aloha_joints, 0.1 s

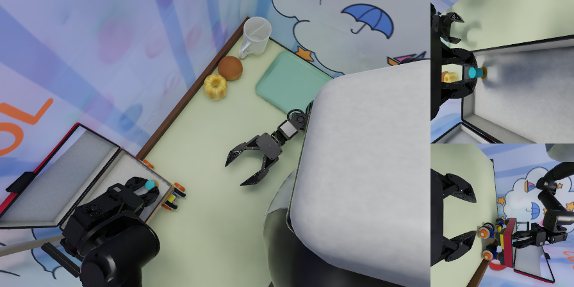R joints 35 -24 14 -105 -2 -24 50, 189 2 99, 28 95 -17, 96 -28 0, 69. L joints -23 53 -33 -130 167 -56 81, 366 169 164, 2 -40 -92, 100 2 1, 26. Camera 200 85 871, 12 -17 -98, -82 -58 0
[-0.403, 0.920, -0.580, -2.266, 2.917, -0.971, 1.406, 0.28, 0.610, -0.412, 0.246, -1.838, -0.035, -0.412, 0.872, 0.75]

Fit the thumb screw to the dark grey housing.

[-0.393, 0.921, -0.567, -2.263, 2.928, -0.960, 1.401, 0.44, 0.610, -0.412, 0.246, -1.838, -0.035, -0.412, 0.872, 0.76]
